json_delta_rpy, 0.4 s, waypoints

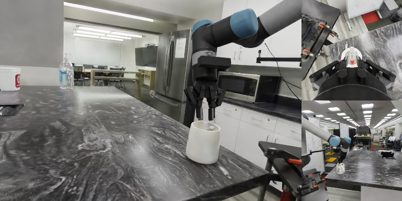R 434 -45 140, -15 35 -92, 92 39 0, 28. Camera 464 529 283, 24 -95 -20, -96 -27 8

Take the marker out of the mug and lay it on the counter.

{"arm": {"position": {"x": -5.8, "y": 14.8, "z": -37.8}, "rotation": {"roll": 0.0, "pitch": 0.0, "yaw": 1.0}, "grip": 0.33}}
